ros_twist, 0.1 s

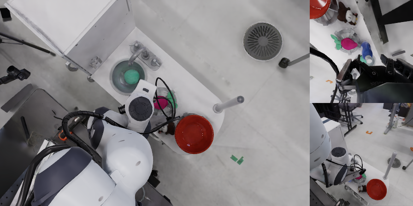R 508 65 113, 1 15 -99, -90 43 6, 77. Camera 505 -41 1289, 5 5 -100, 69 -72 0

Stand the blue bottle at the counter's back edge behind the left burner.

twist: {linear: {x: 0.002, y: 0.005, z: -0.047}, angular: {x: 0.00, y: 0.00, z: 0.00}}
gripper: {position: 0.076}
